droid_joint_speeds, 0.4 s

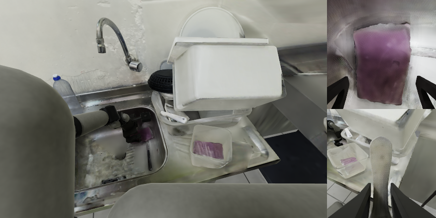R joints 54 23 92 -141 51 29 -88, 267 -362 243, 73 61 -32, 64 -76 0, 25. L joints -35 36 -58 -67 5 17 -39, 524 193 -86, 16 -32 -93, -96 -29 -7, 85. Torso joints 709. Base. Camera 62 61 576, 69 0 -73, 0 -100 0

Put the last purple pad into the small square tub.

[0.00, 0.00, 0.00, 0.00, 0.00, 0.00, 0.00, 1.00, 0.00, -0.10, 0.02, 0.16, -0.13, -0.08, -0.07, 0.04, 0.000, 0.000, 0.000, 0.000]
